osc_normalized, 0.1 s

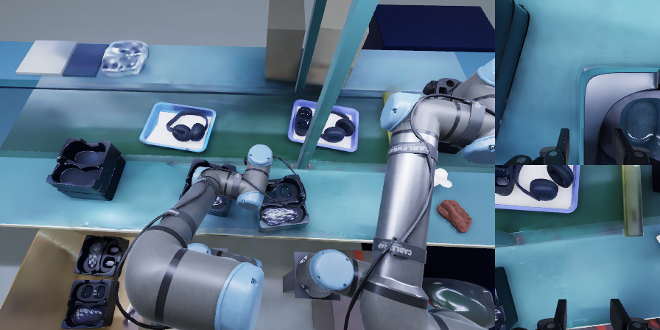R 341 -420 421, 18 -2 -98, -11 -99 0, 42. L 293 21 73, 0 0 -100, 17 -99 0, 42. Camera -96 33 1068, 46 3 -89, 5 -100 -1

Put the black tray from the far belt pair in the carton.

[0.000, 0.000, 0.000, 0.000, 0.000, 0.000, 0.03, 0.000, 0.000, 0.000, 0.000, 0.000, 0.000, 0.13]
